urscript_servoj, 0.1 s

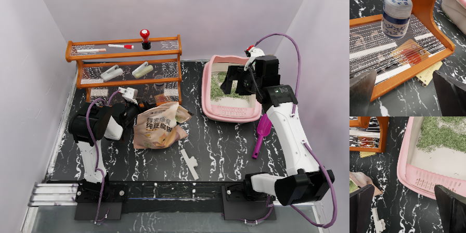R joints 8 72 77 -42 -10 10, 341 -221 300, 77 27 -58, 18 -96 -21, 87. L joints -13 115 32 79 20 -13, 419 140 76, 84 -53 -8, -50 -83 25, 81. Camera -181 8 963, 50 0 -86, 0 -100 0
servoj([0.1368, 1.2486, 1.3478, -0.7264, -0.1775, 0.1791]) # right
rq_move(0) # right
servoj([-0.2243, 2.0107, 0.5566, 1.3703, 0.3444, -0.2239]) # left
rq_move(16) # left

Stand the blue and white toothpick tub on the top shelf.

servoj([-0.2455, 2.2094, 0.7228, 1.5017, 0.3132, -0.1412]) # left
rq_move(13) # left
